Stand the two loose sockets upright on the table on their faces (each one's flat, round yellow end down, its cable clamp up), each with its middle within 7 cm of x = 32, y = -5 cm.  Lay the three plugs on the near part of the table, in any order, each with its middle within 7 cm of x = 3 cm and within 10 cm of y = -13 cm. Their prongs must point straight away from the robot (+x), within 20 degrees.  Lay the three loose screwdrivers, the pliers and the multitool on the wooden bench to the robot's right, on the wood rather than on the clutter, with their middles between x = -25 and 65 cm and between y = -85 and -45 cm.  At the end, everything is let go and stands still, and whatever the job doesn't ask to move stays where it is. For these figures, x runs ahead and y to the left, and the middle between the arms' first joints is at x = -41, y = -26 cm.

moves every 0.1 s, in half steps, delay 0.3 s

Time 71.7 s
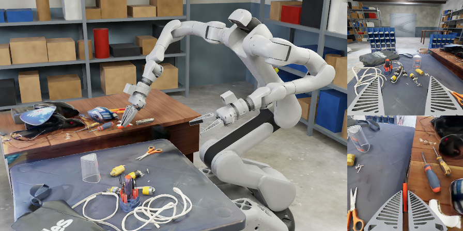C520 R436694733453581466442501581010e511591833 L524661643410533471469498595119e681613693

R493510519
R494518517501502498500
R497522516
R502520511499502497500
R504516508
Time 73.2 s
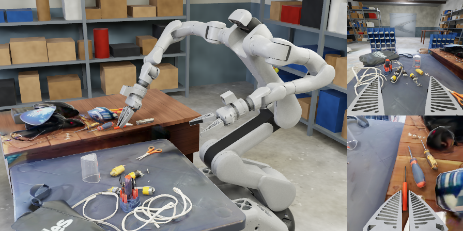C520 R430699742452582468445500583018e513592834 L524661643410533471469498595119e681613693

R504504501
R504504501
R502504501
hold
hold
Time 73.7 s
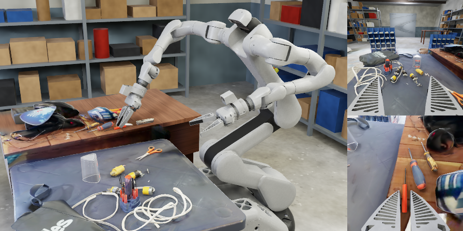C520 R430698742452582468445501584023e512591834 L524661643410533471469498595119e681614693

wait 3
R500482500 L475516499
R502462501 L449532499
R500462500 L453530496
R494454498 L451528495
R495446496 L442534496
R495438496 L436538496
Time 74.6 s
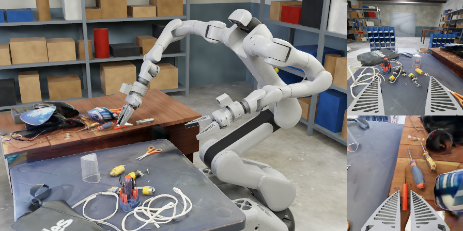C520 R431695742453582468446501584023e513590835 L519665643410533472469498595119e677622691

R497456497 L455524495
R494454498 L457524495497500497495
R496444499 L446534498496502492495
R495434496 L437538497497504490500
R495458496 L438536495492506480484
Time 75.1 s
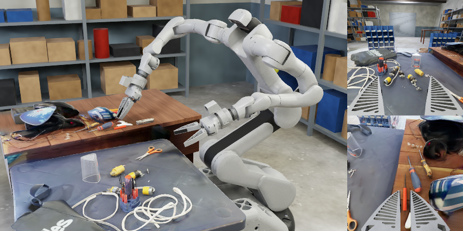C520 R431685742453582468446501584023e514587836 L506673643410533472469498595118e666637685

R494480498 L439536493490510469484
R498492499 L439526491489512466477
R499492497 L441516492488514468485
R499494497e498484499 L444514491488516468477
R499494497e498480499 L447520488488518474485
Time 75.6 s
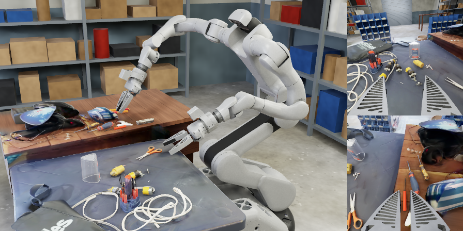C520 R430677742452582468446501584023e515585837 L493685643417549475476508597092e646652674

R492484493 L465504485492510480493
R498496499 L487498489468526482500e437508497
L497498508445550476500e463482436
R501504503 L501498503423568472500e481450374
R503504503 L502498494410578472500e493424347
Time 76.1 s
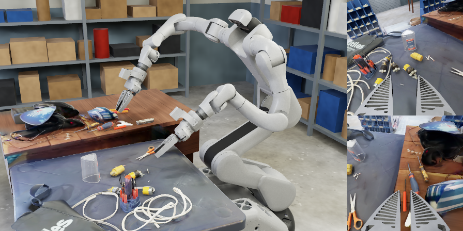C520 R430676741452582468446501584023e515583837 L482690642426564480492522597063e619658654

R500500500 L502500484418570475500
Re498482499 L500498483426564480500
Re499480497 L499494480428564483500e495410407
R491486495 L500498487426564480500e491410423
L501500492426564480500
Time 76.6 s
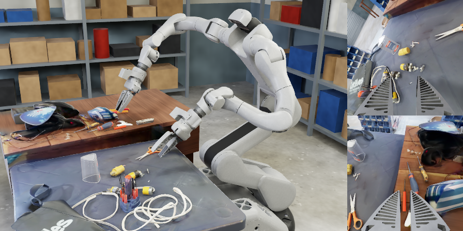C520 R431677742453582468446501584023e515583837 L483691644428567481547567558063e615645631

R503504503 L496494488428562481500
R503506503 L498496489428562481500
R501504503 L496494488428564483500
Re497480497 L479508486456546476487
Re497478497 L462522487482526468487
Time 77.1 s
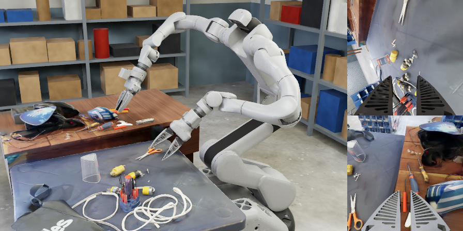C520 R430676742452582468446501584023e514580836 L484691644428567480570568477063e611624613

R493488495 L443516493492520469495
L444512497494520475500
R501504503 L455502497497514484500
R501504503 L465504498500508489500
R501504503 L472512501499506491500
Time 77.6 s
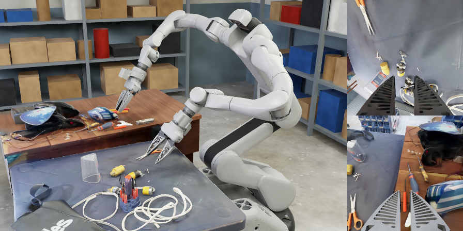C520 R430676741452582468446501584023e514578836 L478697642441579484568539438049e600616609

Re497480497 L477512500499506491500
Re497478497 L480510501501506492500e465482498
R493488495 L483506500500506494500e470478496
L480494491
R503504503 L487500495499502497500
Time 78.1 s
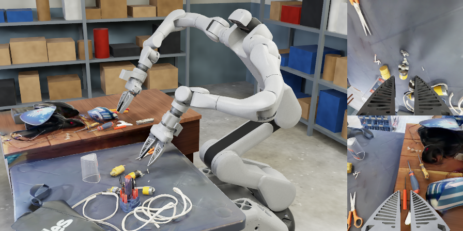C520 R431677742453582468446501584023e514577836 L471701642448585488567531433049e589616610

R501504503 L490508503499504496500
R502504501 L490506503e477484498
Re497482497 L491506501501502496500e478480496
Re497480497 L486492491
R494492498 L493494495
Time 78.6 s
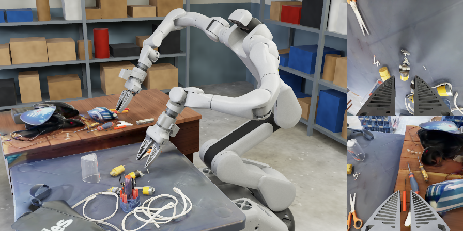C520 R430676742452582468446501584023e514575836 L469703642451587489566528430049e584614610

hold
hold
hold
hold
hold
hold
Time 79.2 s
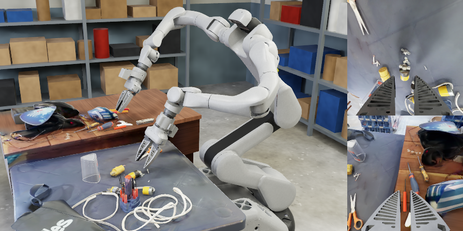C520 R430676742452582468446501584023e513573835 L467702641452587489566528430049e582612610

hold
L490522499
L479542495498502499500
L474544491
L475538493
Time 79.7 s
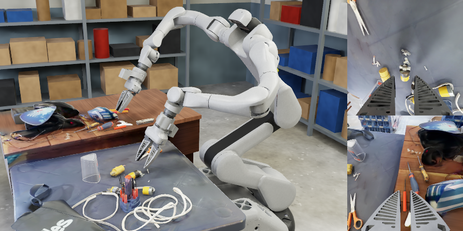C520 R430676742452582468446501584023e513573835 L467703641452587490566528430049e581612610

L481528493
L487518493
L489510494e489492500
L491508495e489490500
L489498488
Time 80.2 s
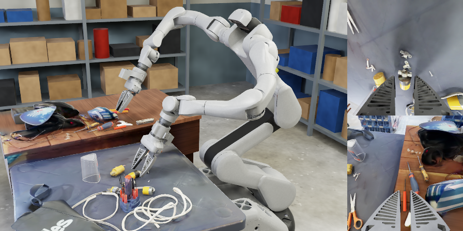C520 R430676742452582468446501584023e513573835 L463713640452587490565527429049e577615613

L493502491
L496502494500498500495
L498500495500498500495
L499498496500500500495
hold
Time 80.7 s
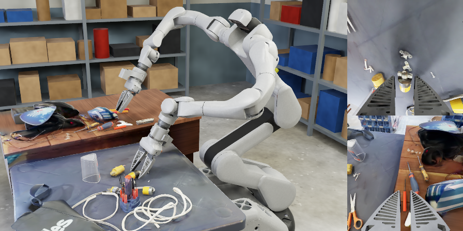C520 R430676742452582468446501584023e513573835 L461715640452587490565527429048e575614613

L499500496
L499500496
hold
hold
L498502499500500500495
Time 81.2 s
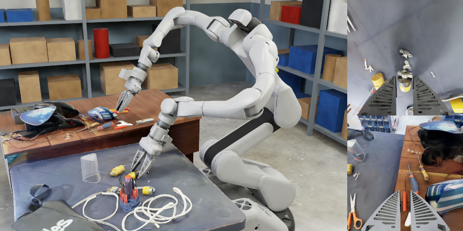C520 R430676742452582468446501584023e513573835 L461715640452587490565527429042e575614613

L496504499500500500495
L497502501500500500492
L499500502500500500492
L499500502500500500492
L500500500500500500495
L502500501500500500495
